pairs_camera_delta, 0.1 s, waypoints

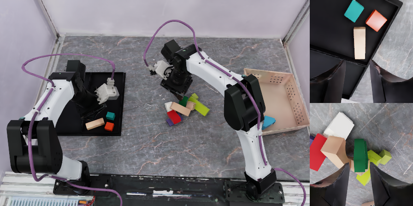R 104 -34 1025, -13 41 90, 48 -77 42, 32. L -238 41 967, 32 36 88, 37 81 -46, 35. Camera 955, -1 -50 -87

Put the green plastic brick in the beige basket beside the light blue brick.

R: position x=+1 y=+3 z=+9 rotation rx=+0.1 ry=+0.1 rz=+0.3 | L: position x=+0 y=+0 z=+0 rotation rx=+0.1 ry=-0.1 rz=-0.2 grip=+1
